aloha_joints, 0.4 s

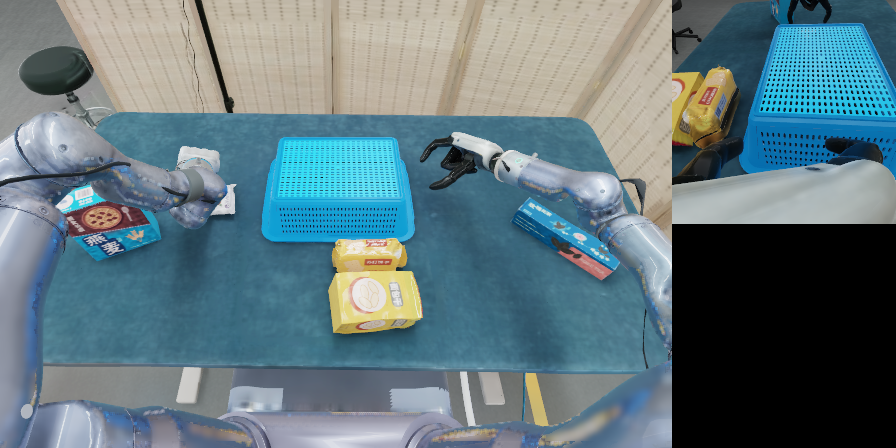R joints 35 -101 82 -51 115 27 -200, 539 -176 133, -15 86 -50, 99 14 -6, 73, tips -7 85 130, -16 144 142, -21 81 86, -34 82 69, -52 82 66. L joints -74 -89 2 -63 159 -48 -123, 540 308 52, -3 5 -100, 98 21 -2, 95, tips -5 71 138, 6 154 143, 16 75 90, 28 82 72, 46 81 66. Camera -4 -2 704, 58 2 -82, 4 -100 0
[-1.286, -1.559, 0.035, -1.092, 2.772, -0.834, -2.151, 0.94, -0.005, 0.071, 0.138, 0.006, 0.154, 0.143, 0.016, 0.075, 0.090, 0.028, 0.082, 0.072, 0.046, 0.081, 0.066, 0.608, -1.758, 1.424, -0.889, 2.014, 0.465, -3.496, 0.71, -0.007, 0.085, 0.130, -0.016, 0.144, 0.142, -0.021, 0.081, 0.086, -0.034, 0.082, 0.069, -0.052, 0.082, 0.066]

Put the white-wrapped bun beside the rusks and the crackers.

[-1.238, -1.700, 0.047, -0.911, 2.820, -0.784, -2.172, 1.00, -0.005, 0.071, 0.137, 0.006, 0.154, 0.143, 0.016, 0.075, 0.090, 0.028, 0.082, 0.072, 0.046, 0.081, 0.066, 0.608, -1.758, 1.424, -0.889, 2.014, 0.465, -3.496, 0.79, -0.007, 0.085, 0.129, -0.016, 0.144, 0.142, -0.021, 0.081, 0.086, -0.034, 0.082, 0.069, -0.052, 0.082, 0.066]
